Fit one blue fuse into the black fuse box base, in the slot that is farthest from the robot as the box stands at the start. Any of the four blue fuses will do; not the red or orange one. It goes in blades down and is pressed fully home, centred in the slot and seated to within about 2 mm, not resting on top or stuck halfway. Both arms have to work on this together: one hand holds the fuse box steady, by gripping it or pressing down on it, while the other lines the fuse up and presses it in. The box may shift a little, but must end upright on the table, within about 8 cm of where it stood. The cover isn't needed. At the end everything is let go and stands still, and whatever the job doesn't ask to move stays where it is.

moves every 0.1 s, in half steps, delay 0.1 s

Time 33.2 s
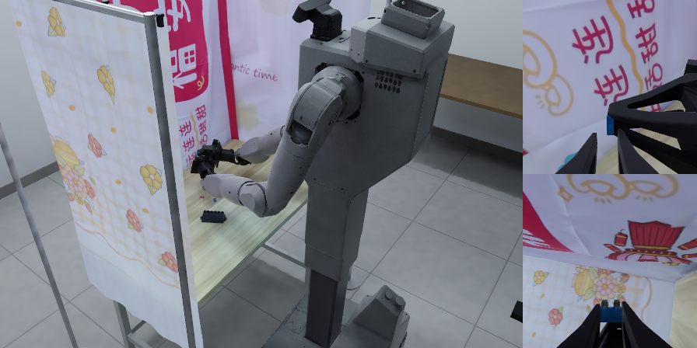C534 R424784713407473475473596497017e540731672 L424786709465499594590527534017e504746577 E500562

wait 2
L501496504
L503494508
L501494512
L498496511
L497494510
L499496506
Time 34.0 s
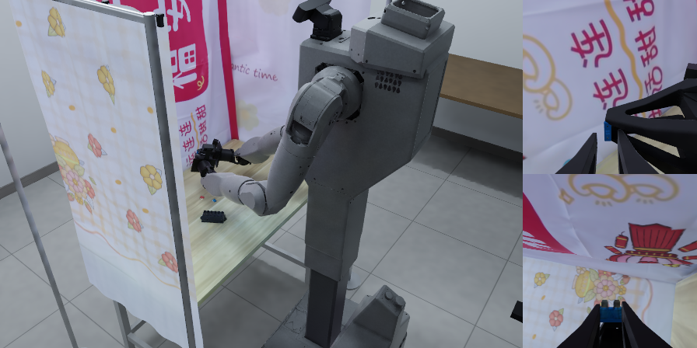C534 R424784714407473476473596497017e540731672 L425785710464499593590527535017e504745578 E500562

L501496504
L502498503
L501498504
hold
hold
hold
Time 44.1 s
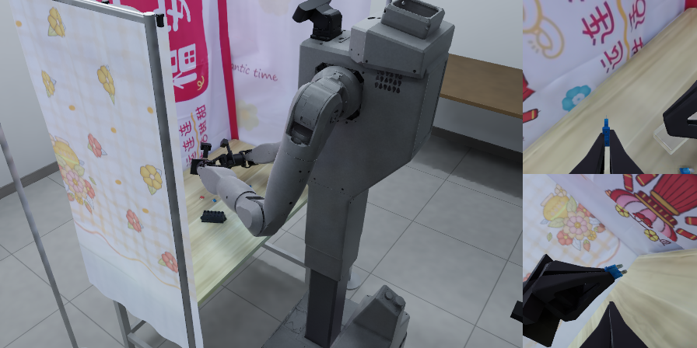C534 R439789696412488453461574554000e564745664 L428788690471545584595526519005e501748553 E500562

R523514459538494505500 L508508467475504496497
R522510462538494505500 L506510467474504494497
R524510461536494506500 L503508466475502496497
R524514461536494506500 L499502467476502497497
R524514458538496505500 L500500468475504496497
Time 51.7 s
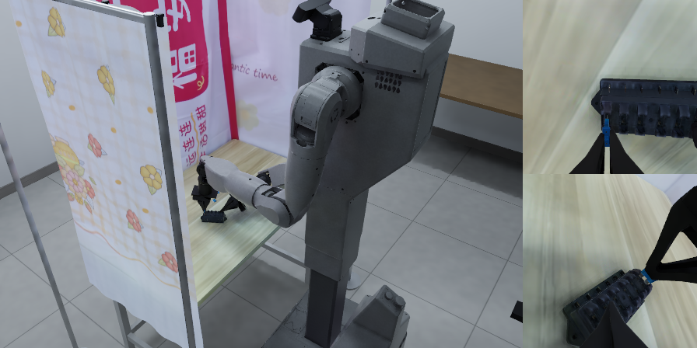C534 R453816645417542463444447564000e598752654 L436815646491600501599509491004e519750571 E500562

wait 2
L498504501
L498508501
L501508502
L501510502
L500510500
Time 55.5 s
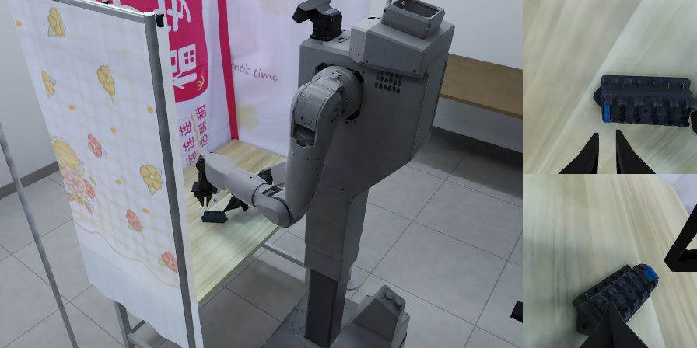C534 R457814645420547463441449562000e602752656 L437808647494600502600507492014e519750571 E500562

R525414522499500513500 L492448499e500500503
R501456509500498510500 L490480500e506500508
R484476492497498507500
R477468489497500510500
R474466491498500511500
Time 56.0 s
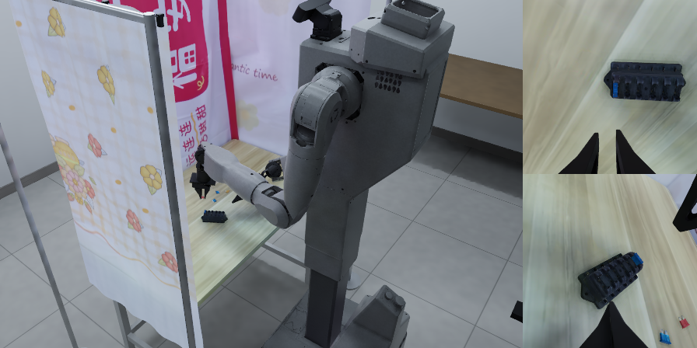C534 R466807650420548463441449562000e612750659 L436799646492600501599508492014e518750570 E500562

R475464493498500511500
R481472494497500507500
R490484497
R493492500
R496496501
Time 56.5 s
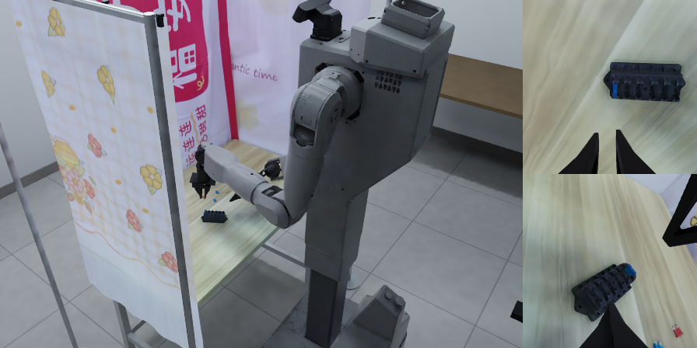C534 R463804649419545463442448563000e611750659 L436799646492600501599508492014e518750570 E500562

hold
hold
hold
hold
hold
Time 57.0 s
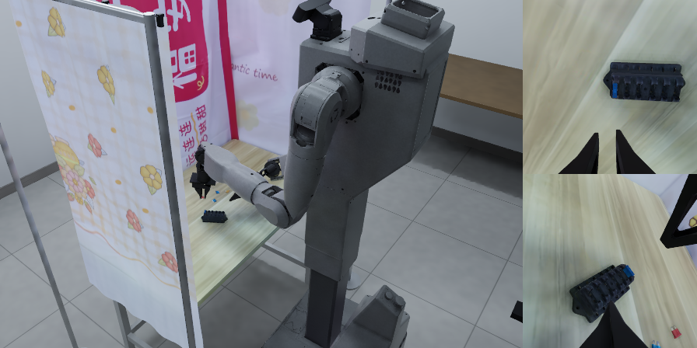C534 R463804649419545463443448563000e611750659 L436799646492600501599508492014e518750570 E500562

hold
hold
hold
hold
hold
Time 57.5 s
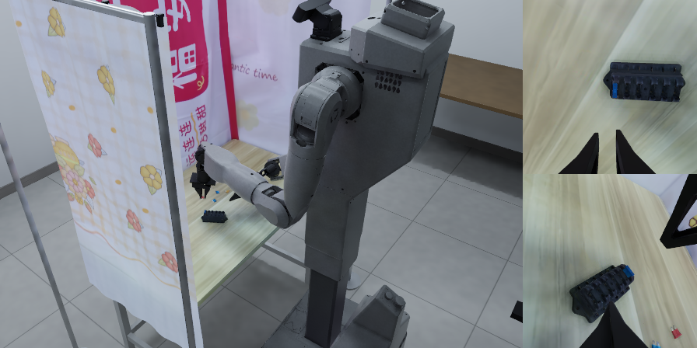C534 R463804649419544463443448563000e611750659 L436799646492600501599508492014e518750570 E500562

hold
hold
hold
hold
hold
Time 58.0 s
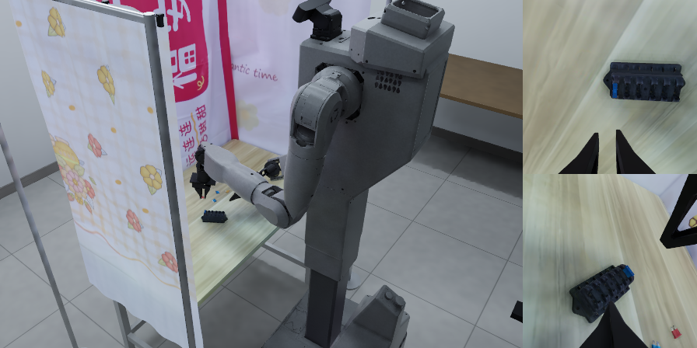C534 R463804649419544463443448563000e611750659 L436799646492600501599508492014e518750570 E500562

done
